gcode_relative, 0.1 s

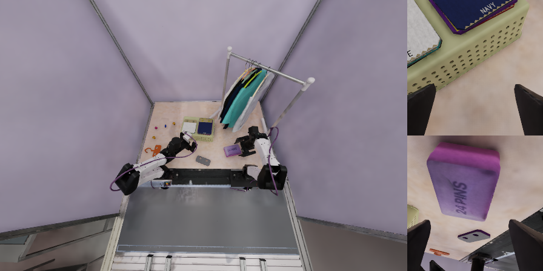R 181 -254 93, 14 17 -98, -95 -27 -18, 92. L 242 105 110, 70 -61 -37, -66 -75 -1, 91. Camera -164 -15 962, 47 3 -88, 1 -100 -3

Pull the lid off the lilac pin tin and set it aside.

T1 G91 G1 X4.4 Y5.0 Z-3.8 A1.3 B2.7 C0.2 S91.8
T2 G91 G1 X-9.0 Y-22.1 Z-6.0 A0.0 B0.0 C-4.1 S91.3
